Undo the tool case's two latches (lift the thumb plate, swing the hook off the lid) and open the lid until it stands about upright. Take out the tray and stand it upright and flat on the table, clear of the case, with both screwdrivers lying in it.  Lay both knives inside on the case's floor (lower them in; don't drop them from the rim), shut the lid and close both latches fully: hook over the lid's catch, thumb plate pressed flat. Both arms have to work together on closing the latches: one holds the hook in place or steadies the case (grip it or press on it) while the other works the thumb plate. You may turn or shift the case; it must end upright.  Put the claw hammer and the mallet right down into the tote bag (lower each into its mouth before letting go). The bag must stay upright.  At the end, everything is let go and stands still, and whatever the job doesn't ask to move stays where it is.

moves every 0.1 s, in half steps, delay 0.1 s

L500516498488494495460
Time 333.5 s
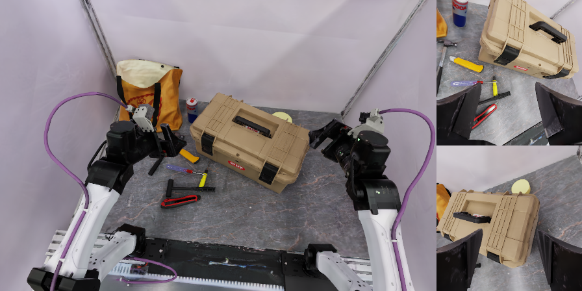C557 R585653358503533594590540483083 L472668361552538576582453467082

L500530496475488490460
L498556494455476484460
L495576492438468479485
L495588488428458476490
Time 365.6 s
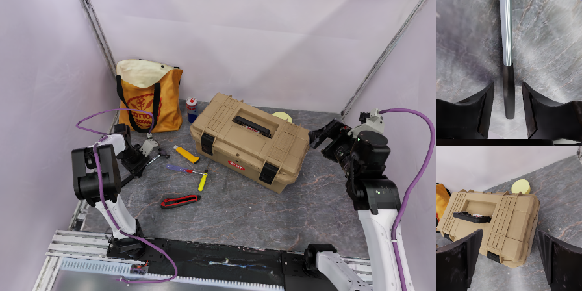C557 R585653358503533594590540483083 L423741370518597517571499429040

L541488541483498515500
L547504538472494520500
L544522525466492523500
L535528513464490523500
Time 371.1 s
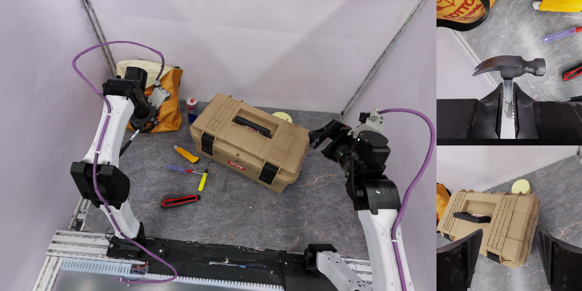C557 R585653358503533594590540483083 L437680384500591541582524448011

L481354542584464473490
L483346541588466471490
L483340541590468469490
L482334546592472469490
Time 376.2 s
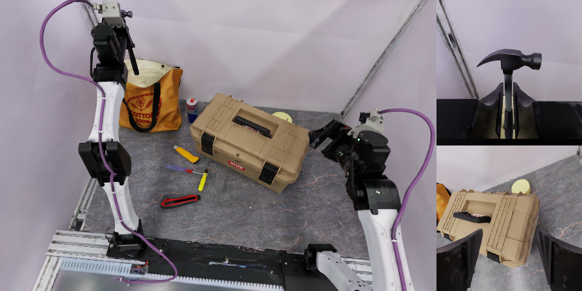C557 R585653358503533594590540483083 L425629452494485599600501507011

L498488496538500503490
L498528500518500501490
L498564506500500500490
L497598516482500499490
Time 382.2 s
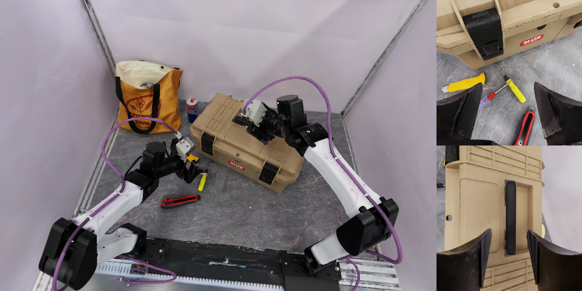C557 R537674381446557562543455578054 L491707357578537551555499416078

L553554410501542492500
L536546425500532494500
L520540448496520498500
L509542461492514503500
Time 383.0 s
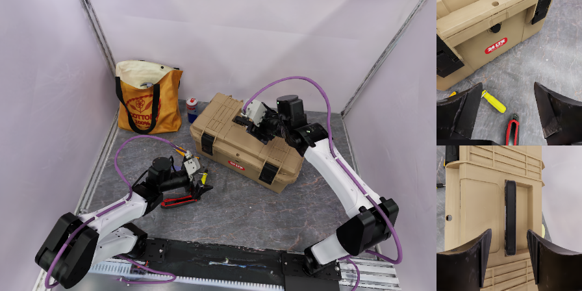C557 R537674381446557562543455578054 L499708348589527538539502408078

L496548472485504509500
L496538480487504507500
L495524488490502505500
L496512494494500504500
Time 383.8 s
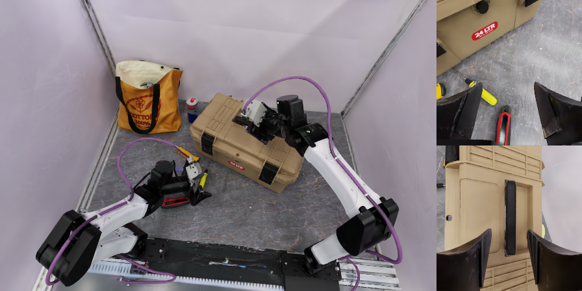C557 R537674382446557562543455578054 L498715344588534533536497407078

L500492506
L500492506
L500494506
L500494504
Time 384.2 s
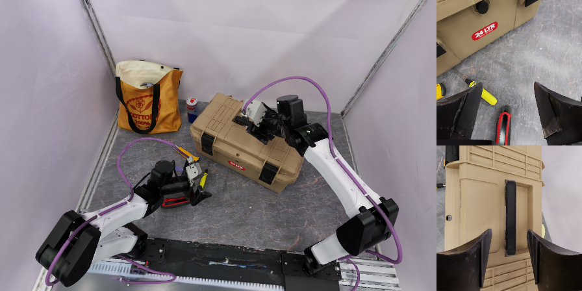C557 R537674382446557562543455578054 L498715344588534533536497407078

L500494504
L500494504
L500496504
L500498504
L500498504
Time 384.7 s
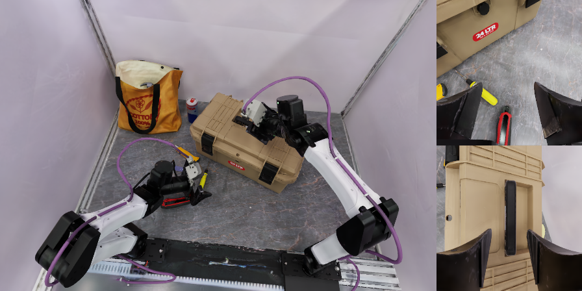C557 R537674382446557562543455578054 L498715344588534534537497407078

R498508504498500500487
R499512508498500500487
R495520514498500500491
R493526519496500500500
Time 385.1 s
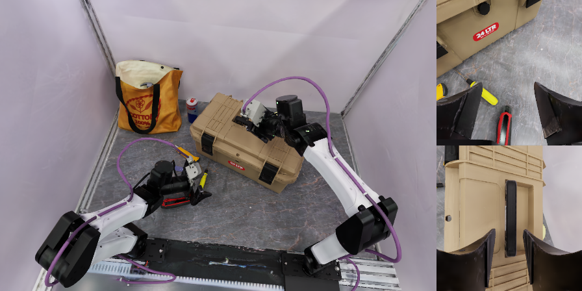C557 R537675382447558562543456579042 L498715344588534534537498407078

R492530521
R492530521496498502500
R495524516
R497520514
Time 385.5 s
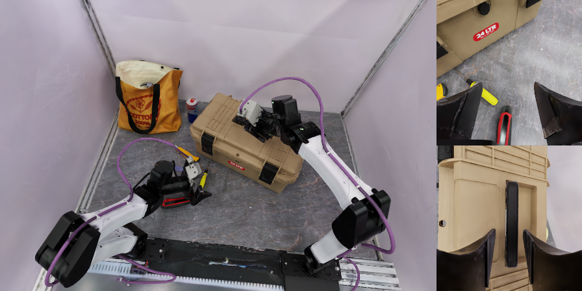C557 R535680386447559561543457580042 L498715344588533534537498407078

R499518512498498504500
R499520510496498504500
R499524510494498504500
R499526508494498504500
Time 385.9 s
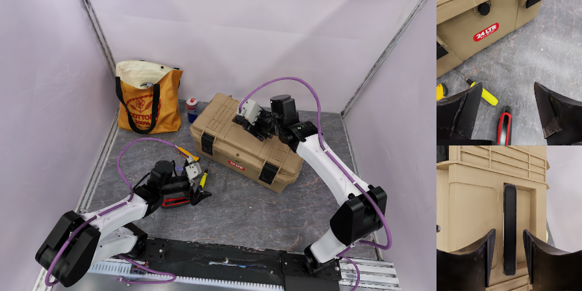C557 R535681388446558561543457579042 L498715344588533534537498407078

R501526508494498504500
R500520504494498504500
R502516502494498502500
R502514498
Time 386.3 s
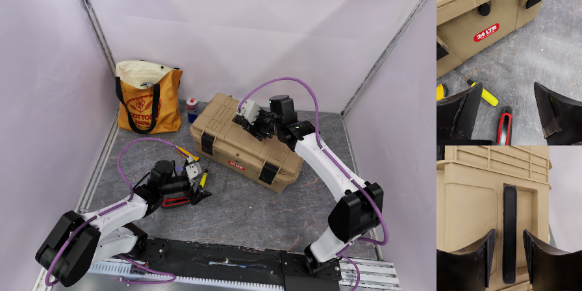C557 R534683389445559560543458580042 L499714344588533534537498407078

R502510498
R504508496
R504506496
R504506496
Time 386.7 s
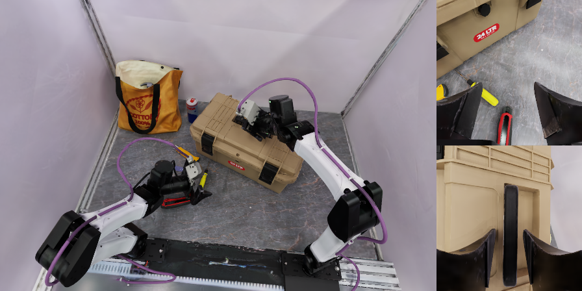C557 R534684389445559559543459580042 L499714344588533534537498407078

R502508496
R500508496
R500508496
R502506496
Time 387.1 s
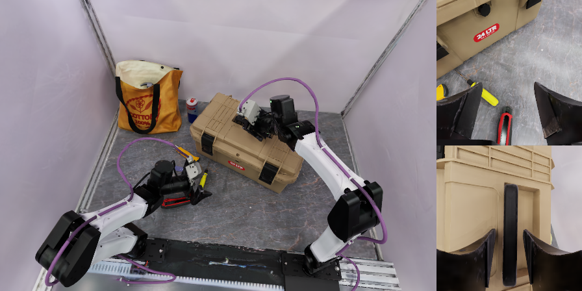C557 R534684389444559559542459581042 L499714344588533534537498407078

R502504498
hold
hold
hold
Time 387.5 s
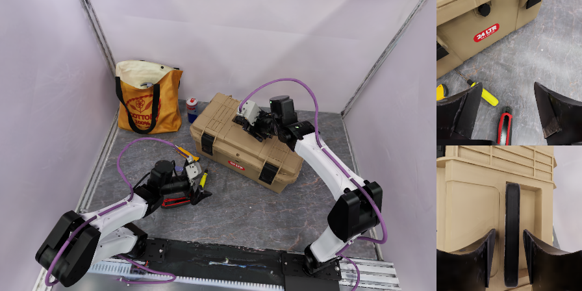C557 R534685389444559558542460581042 L499714344588533534537498407078

R500500500500500500465
R500500500500500500465
R500500500500500500476
R498502496500500500491
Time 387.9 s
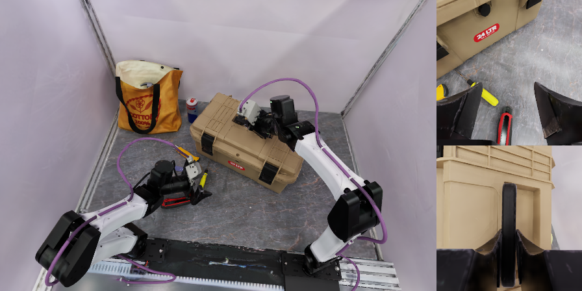C557 R535684389444559559543460581017 L499714344588533534537498407078

R498502496500500500490
R500502496500500500490
hold
hold
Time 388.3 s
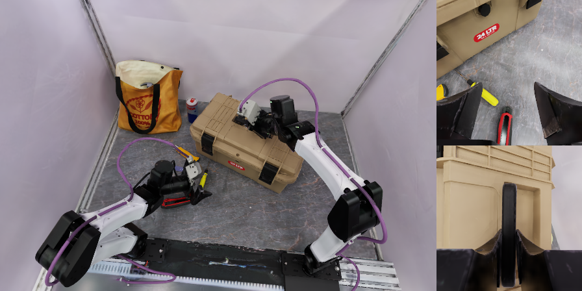C557 R535684389444559559543460581018 L499714344588533534537498407078

hold
hold
hold
hold
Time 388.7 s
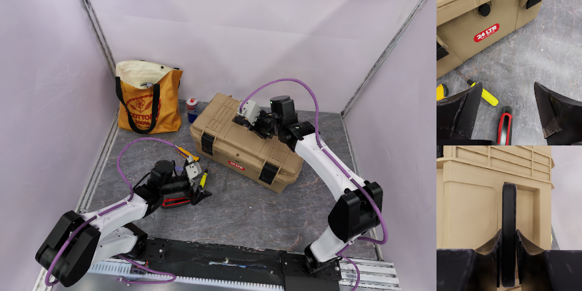C557 R535684389444558559543459581018 L499714344588533534537498407078

hold
R500494498500500502490
R500484498500500504490
R500478498502500506490
R500472498503500508490
R500470498503500508490
R498468498503500510490
R498468498503500510490
R498468498503500510490
R500468498503500510490
R498468498503500510490
R498468498505500508490
R498468498505500508490
R498470498504500506490
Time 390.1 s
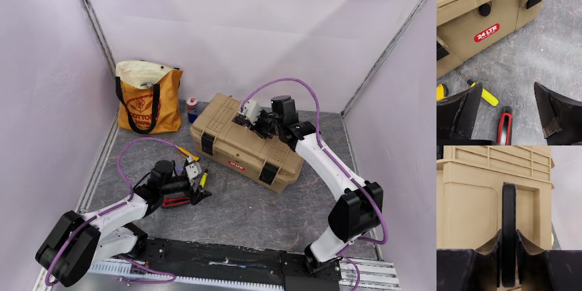C557 R535684389443558559544461581017 L499714344588533534537498407078

R498470498506498506490
R498472498506498504490
R498472498506498502490
R496472500508498501490
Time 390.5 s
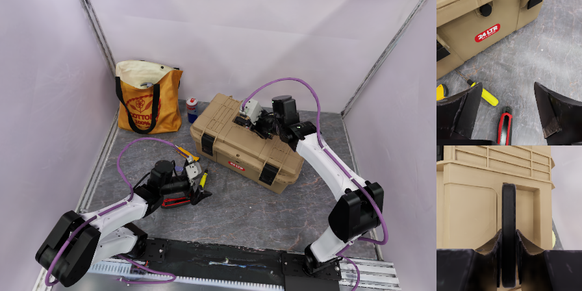C557 R535684389443558558545463581017 L499714344588533534537498407078

R496472502508498501490
R494474506510498501490
R495474508510498501490
R495474508512498501490
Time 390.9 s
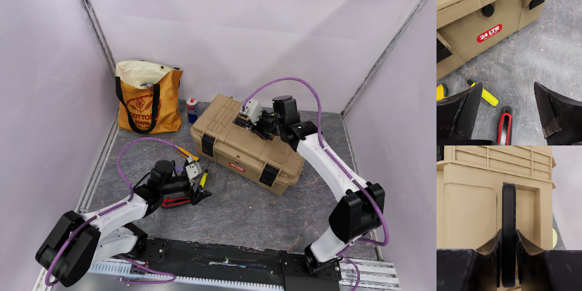C557 R535684388443559558545464582017 L499714344588533534537498407078

R495474510512498501490
R497476510512498501490
R497476510510500501490
R497476510510500501490
R497476510510500501490
R499476510510500501490
R499478510510500501490
R499478510510500501490
R499478510510500501490
R499478510510500501490
R499480510510500501490
R499480510510500501490
R499480510508500501490
R499480510508500501490
R499480510508500501490
R499480510508500501490
R499480510508500501490
R499480510508500501490
R499480510508500501490
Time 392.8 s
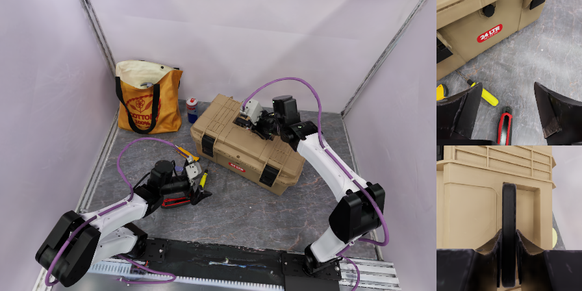C557 R535684387443559557545464582017 L499714344588533534537498407078

R497482510508500503490
R497480510510500503490
R495482512510500503490
R495482510510500503490
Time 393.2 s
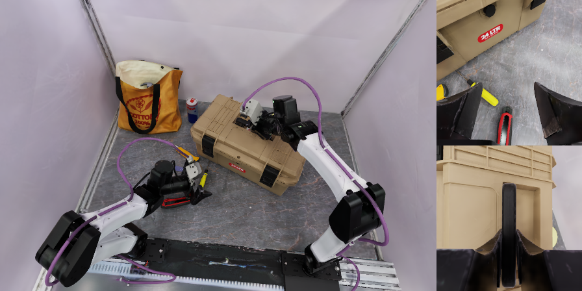C557 R536684387444560557545464582017 L499714344588533534537498407078

R497482512510502503490 L500500500500500498490
R497482510510504503490 L500500500500500500490
R497482510510508503490 L500500498500500500492
R497482510510510503490
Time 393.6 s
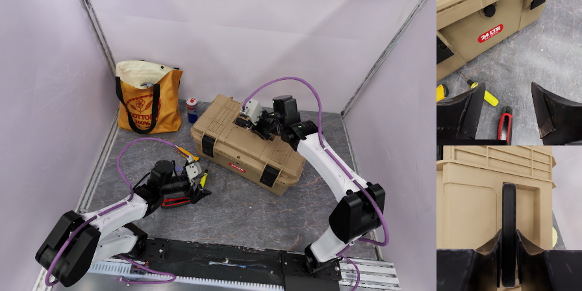C557 R536684387444560557545464582017 L499714344588533534537498407068

R497482510510514503490
R497482508508516505490
R497482508509520507490
R497482508509524507490
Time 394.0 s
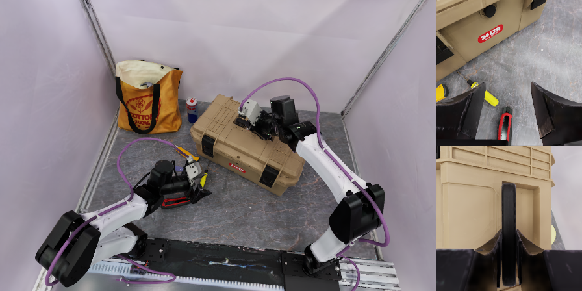C557 R535684387447561559546462580017 L499714344588533534537498407068

R499482510509528509490
R501482512511530509490
R503482512511532509490
R507482513513536509490
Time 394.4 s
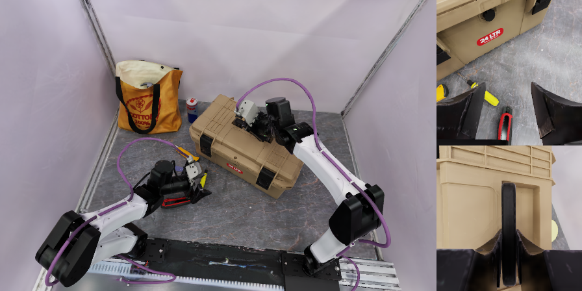C557 R534684385452562562552463577017 L499714344588533534537498407068

R511482515513538509490
R513482517515542507490
R516482521515544507490
R518482523515546507490
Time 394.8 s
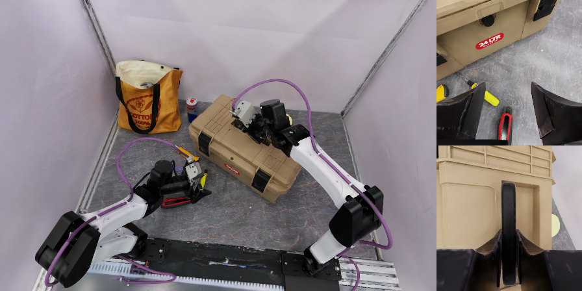C557 R532684384458563566558463573017 L499714344588533534537498407068

R522482524517548507490
R526482526517550507490
R528482528517552507490
R530482530517552507490
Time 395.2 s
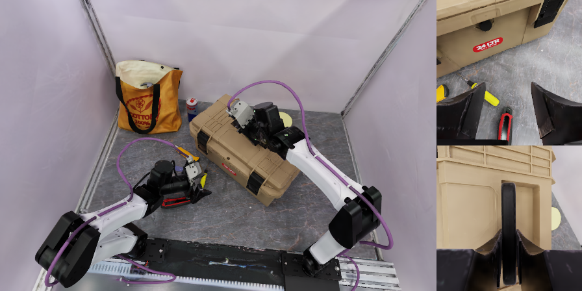C557 R531684382465563570565462566017 L499714344588533534537498407068

R528480530517554507490
R528480530516554505490
R531480532518556505490
R529480534518554505490
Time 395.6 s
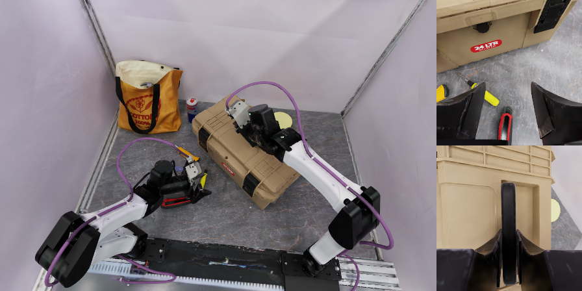C557 R532684381474563573571462558017 L499714344588533534537498407068

R529480536518554505490
R529480538518556503490
R529480540518554503490
R528480544520554500490
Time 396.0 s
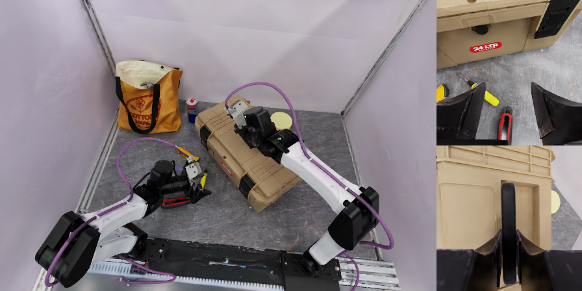C557 R532684380482563575578463551017 L499714344588533534537498407068

R528480546520552498490
R530480546522550498490
R532480544522550496490
R533480542522548496490
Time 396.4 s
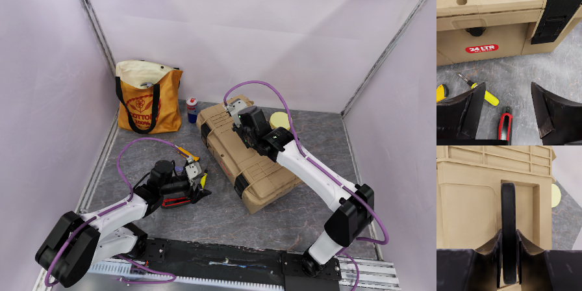C557 R532684380487564576582463545018 L499714344588533534537498407068

R533478542522546496490 L508508495500502498500
R531480542524544494490 L515516493502504496500
R533478542524540494490 L529526488503508492500
R531478542523538492490 L543528485507512487500
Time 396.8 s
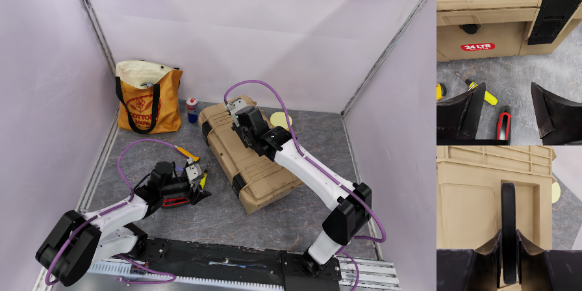C557 R532684380491564576584464540018 L499718342589534532535497406068

R532478544523538492490 L536510493509508487500
R532482544521536492490 L538494501513506483500
R533484542521534492490 L541480509517504481500
R535486535519530492490 L543486507515506481500
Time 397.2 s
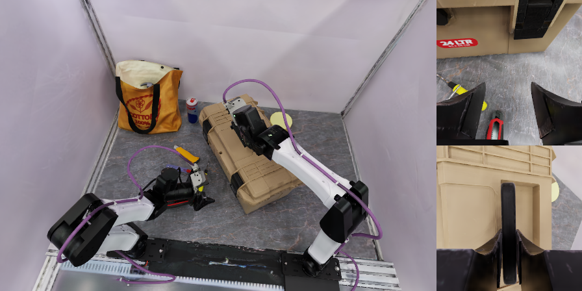C557 R532684381493564577585463538018 L503723340591532528531496405068

R532490530519528492490 L539490505511504485500
R532492530517528493490 L533480509511502487500
R530494530517528493490 L531474512511500487500
R532498530515528493490 L529476512509500489500
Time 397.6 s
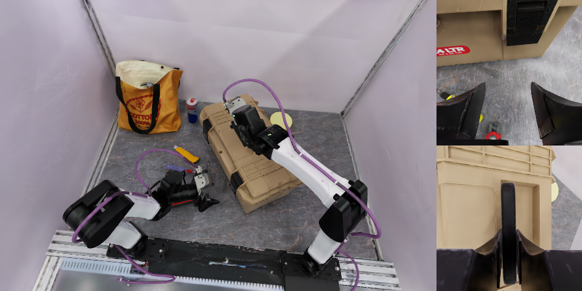C557 R532684382494564577585463537018 L507724339592528526528497404068

R532502530513528491490 L529480516505500492500
R532506530513528491490 L529478518506500494500
R530508528513528491490 L530474520505498492500
R530508526513526491490 L525474516507498491500
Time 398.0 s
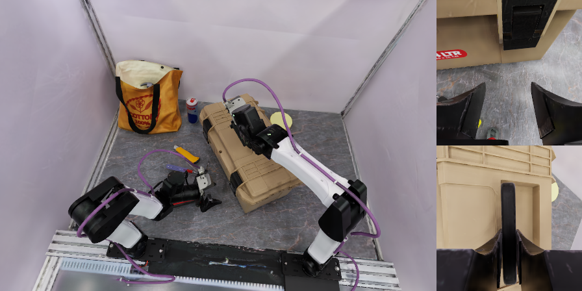C557 R532684382494564577585463537018 L510724340593527526527498404068

R532508526513526491490 L519478515506498494500
R532508526513526491490 L515480513506500494500
R532508526513526491490 L515478513506500494500
R532508526513526491490 L515478513506500494500
